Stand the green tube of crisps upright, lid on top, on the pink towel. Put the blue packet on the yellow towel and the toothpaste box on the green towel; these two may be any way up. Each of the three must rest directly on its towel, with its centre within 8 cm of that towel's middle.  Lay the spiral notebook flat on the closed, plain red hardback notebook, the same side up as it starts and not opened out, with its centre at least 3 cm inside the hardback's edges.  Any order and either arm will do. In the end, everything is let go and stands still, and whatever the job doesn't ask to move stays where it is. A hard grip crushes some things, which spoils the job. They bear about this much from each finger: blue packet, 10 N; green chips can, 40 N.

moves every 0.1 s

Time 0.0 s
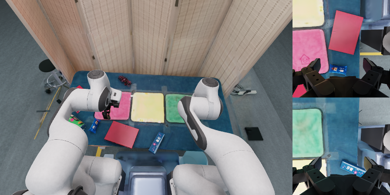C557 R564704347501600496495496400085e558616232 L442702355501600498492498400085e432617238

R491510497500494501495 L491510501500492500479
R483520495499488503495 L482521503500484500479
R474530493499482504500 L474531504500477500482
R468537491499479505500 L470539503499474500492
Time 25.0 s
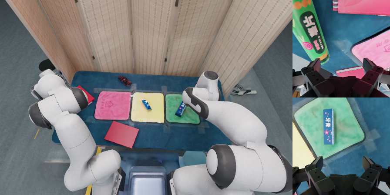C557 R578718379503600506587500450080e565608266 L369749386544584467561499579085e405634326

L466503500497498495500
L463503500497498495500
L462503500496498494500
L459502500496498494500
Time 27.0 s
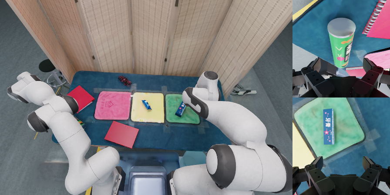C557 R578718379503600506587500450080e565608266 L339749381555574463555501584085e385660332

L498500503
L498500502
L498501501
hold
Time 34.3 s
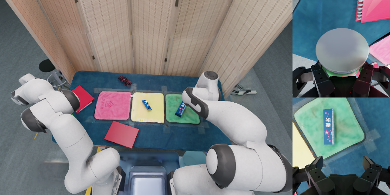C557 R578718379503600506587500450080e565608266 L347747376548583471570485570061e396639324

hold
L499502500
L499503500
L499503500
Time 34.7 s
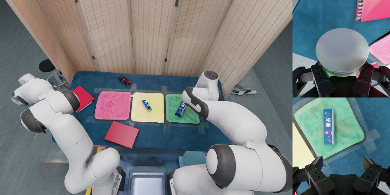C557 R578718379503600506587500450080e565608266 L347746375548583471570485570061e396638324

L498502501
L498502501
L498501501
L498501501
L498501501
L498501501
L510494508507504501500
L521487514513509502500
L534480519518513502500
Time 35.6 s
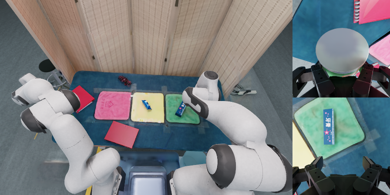C557 R578718379503600506587500450080e565608266 L347746378545585473574482565061e398636323

L547472521521515502500
L553468520522515501500
L554468518523515501500
L554472515523514501500
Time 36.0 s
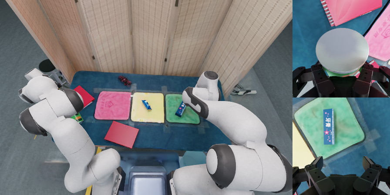C557 R578718379503600506587500450080e565608266 L357740385539590482583474549061e405628318

L552476514523514501500
L552481513523514501500
L552483513523515501500
L551486513523515501500
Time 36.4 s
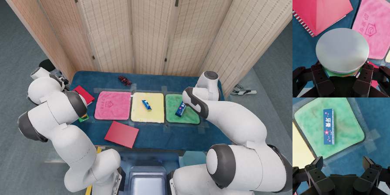C557 R578718379503600506587500450080e565608266 L371735392535594498591466526061e413619309

L551488514523515501500
L550490514523515501500
L549492514523515502500
L548493514523515502500
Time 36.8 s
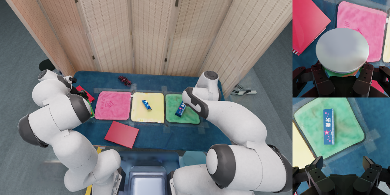C557 R578718379503600506587500450080e565608266 L383733398535593513593465502061e419615304

L548494514523514502500
L547494514522514502500
L546494513522514502500
L546494514522515503500
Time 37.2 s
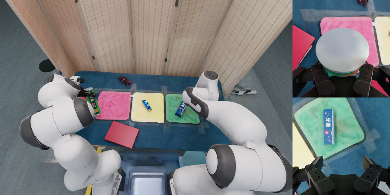C557 R578718379503600506587500450080e565608266 L395733404537589527592468479061e423614301

L545494514522515503500
L545494514522515503500
L544494514522514503500
L543495515522514503500
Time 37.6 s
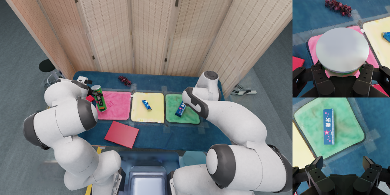C557 R578718379503600506587500450080e565608266 L408733410541582540588477458061e425613300

L542495515522514503500
L542495515521514503500
L540495515521514504500
L529497511515510503500
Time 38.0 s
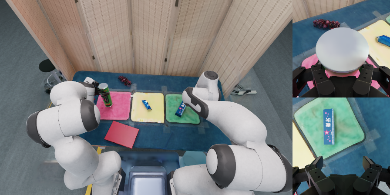C557 R578718379503600506587500450080e565608266 L420731415547573550580490441061e427613301

L523505509512508502500
L519511508510506502500
L517514508509505501500
L515513507507504501500
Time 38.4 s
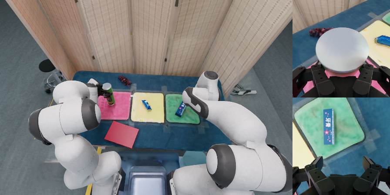C557 R578718379503600506587500450080e565608266 L425734417549569553575498434061e427614303

L511513506504502500500
L507511506
L505510506
L504509506
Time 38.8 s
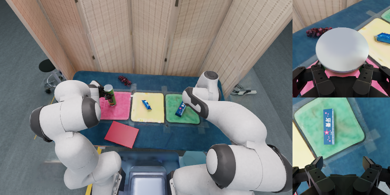C557 R578718379503600506587500450080e565608266 L426737416550568553573499432061e427615306

L503509506
L503510507
L503508507
L503506507
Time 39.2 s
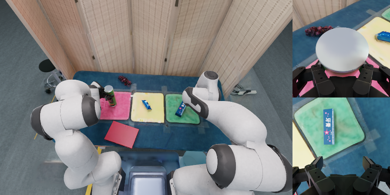C557 R578718379503600506587500450080e565608266 L427740416551568553573499432061e426616307

L503503507
L503501506
L503500506
L503500506
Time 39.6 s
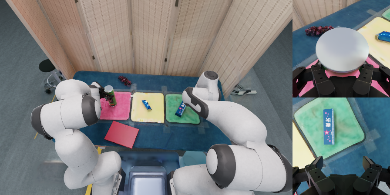C557 R578718379503600506587500450080e565608266 L427740417550567554574499432061e426616308

L503500505
L502501503
L501501502
hold
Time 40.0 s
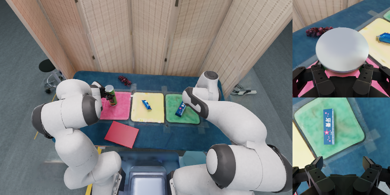C557 R578718379503600506587500450080e565608266 L427740418550567555574499433061e426616309

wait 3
L500502499
L500504499
L500504499
L500503499
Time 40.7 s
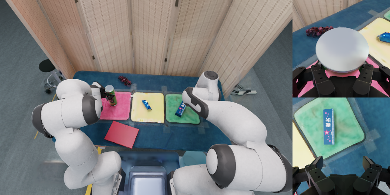C557 R578718379503600506587500450080e565608266 L427741418550567555574499433061e426617309

L500502500500500500524
L499501500500500500524
L499500500500500500521
L500501499500500500512
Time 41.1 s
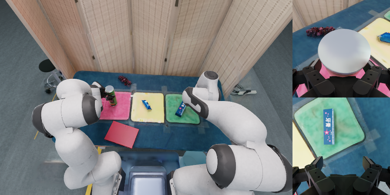C557 R578718379503600506587500450080e565608266 L427741418550567555574500433081e425617309

L500502498
L500502498
L500502498
L500502498
L500501498
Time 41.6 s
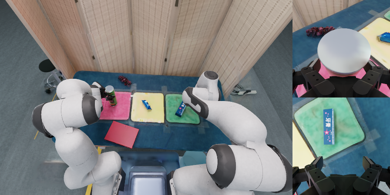C557 R578718379503600506587500450080e565608266 L427741418550567555574500433085e425617309

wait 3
L491486488
L481472477
L471460467499499500500
L467450459498498499500
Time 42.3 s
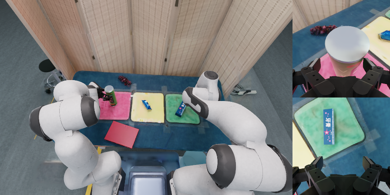C557 R578718379503600506587500450080e565608266 L421737415548568556575501434085e426615305

L468459461494491498500
L470472466490485497500
L476490474486481496500
L478503481484479497500
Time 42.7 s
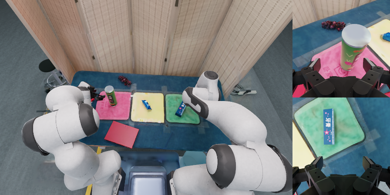C557 R578718379503600506587500450080e565608266 L410730408540571557584495447085e428611295

L478510486483478497500
L477512489483478498500
L478513492483477498500
L478515495484477498500
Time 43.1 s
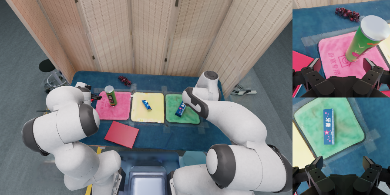C557 R578718379503600506587500450080e565608266 L402733405529579554594487469085e428611295

L479518497484477498500
L479521498484477498500
L479523500484476498500
L478523502484476498500
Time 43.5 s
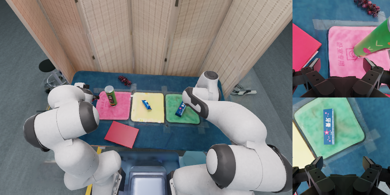C557 R578718379503600506587500450080e565608266 L396739403518587546598483494085e427612299

L479525505484476498500
L478526506484475498500
L478529508485475499500
L479531508485475499500
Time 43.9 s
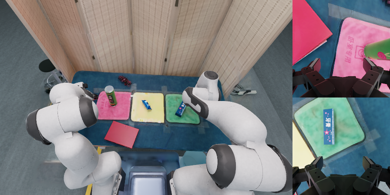C557 R578718379503600506587500450080e565608266 L391746403510593535596482520085e425615305

L481533509485475499500
L481535510485475500500
L482536510485475500500
L483537510484475499500
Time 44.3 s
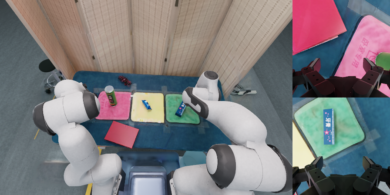C557 R578718379503600506587500450080e565608266 L386756405503597524588486545085e424620315

L487527508488482499500
L487524508488483499500
L487522506489484500500
L488520505489485500500
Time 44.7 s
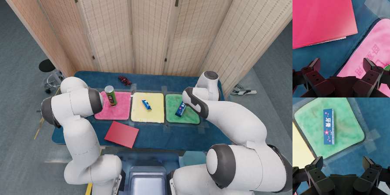C557 R578718379503600506587500450080e565608266 L384763406501599514579490560085e424625323

L490515504491489500500
L491513504492490500500
L491511503492491500500
L491510502492491500500
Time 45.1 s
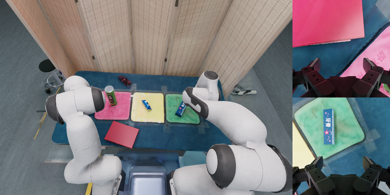C557 R578718379503600506587500450080e565608266 L382768407501600509574493567085e425628327

L491509502492491501500
L492509502492492501500
L492509502492492501500
L492508502493492501500
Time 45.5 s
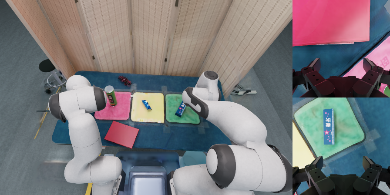C557 R578718379503600506587500450080e565608266 L381771407501600505569496573085e425631330

L493506501494494501500
L494503500495496501500
L495500499496497501500
L495499499496498501500
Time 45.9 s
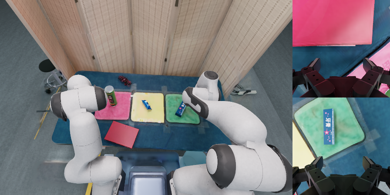C557 R578718379503600506587500450080e565608266 L381772408501600503567497574085e425633332

L495498499496498501500
L495498499496498501500
L496498500497498501500
L498499500
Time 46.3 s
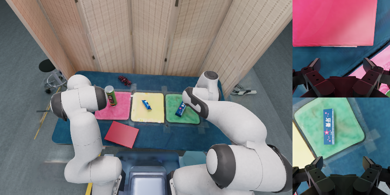C557 R578718379503600506587500450080e565608266 L380771408501600501566499575085e425633332

hold
hold
hold
hold
